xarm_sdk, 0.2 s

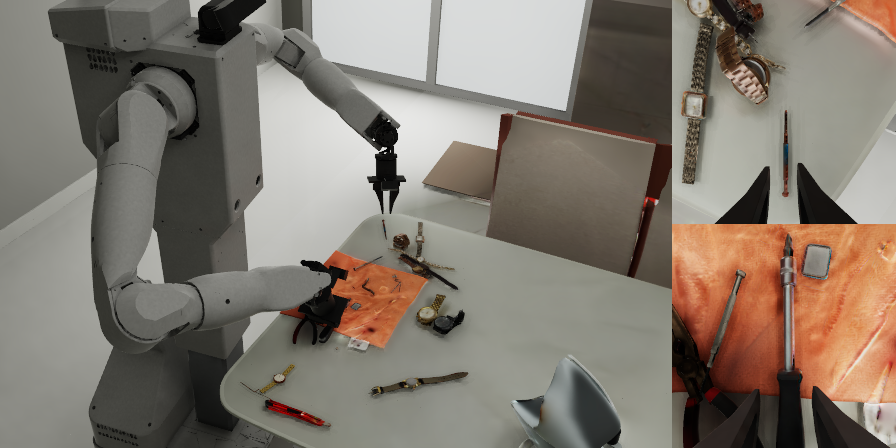R 386 -94 21, 3 42 -91, 100 -8 0, 36. L 384 344 73, 14 -31 -94, -92 -40 0, 19. Camera 910 -1437 1292, -29 77 -56, 93 35 0
right.set_servo_cartesian([385.5, -93.6, 21.1, -179.9, -24.9, 85.5])
right.set_gripper_position(337)
left.set_servo_cartesian([384.5, 344.1, 72.6, -179.7, -19.5, -66.8])
left.set_gripper_position(177)

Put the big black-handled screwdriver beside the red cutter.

right.set_servo_cartesian([385.5, -92.7, 16.0, -180.4, -25.0, 86.1])
right.set_gripper_position(0)
left.set_servo_cartesian([384.4, 344.1, 72.5, -179.7, -19.5, -66.8])
left.set_gripper_position(193)
